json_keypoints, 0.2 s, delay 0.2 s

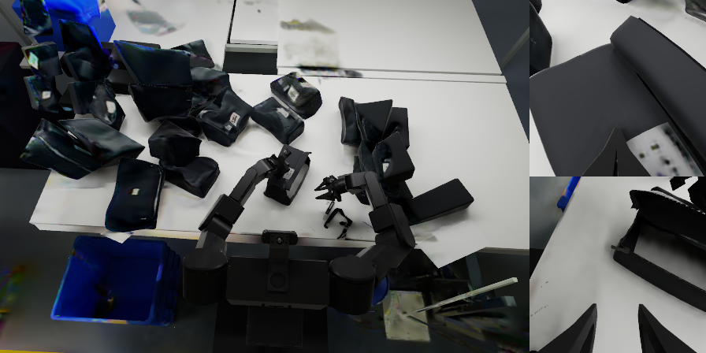R 430 -168 107, -7 81 -58, 99 11 3, 35. L 573 -34 94, 50 -59 -63, -78 -62 -3, 0. Camera -149 20 1331, 47 3 -88, 6 -100 -1
{"right": {"points": [438.7, -265.4, 175.9, 403.0, -170.6, 106.0, 457.5, -164.8, 107.4]}, "left": {"points": [512.9, 36.8, 170.6, 564.7, -40.5, 94.2, 580.4, -28.1, 94.8]}}

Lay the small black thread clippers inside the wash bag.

{"right": {"points": [469.0, -275.1, 172.5, 409.1, -197.1, 98.5, 460.0, -176.3, 99.5]}, "left": {"points": [506.9, 43.9, 149.0, 555.8, -30.3, 67.7, 571.4, -17.7, 68.1]}}
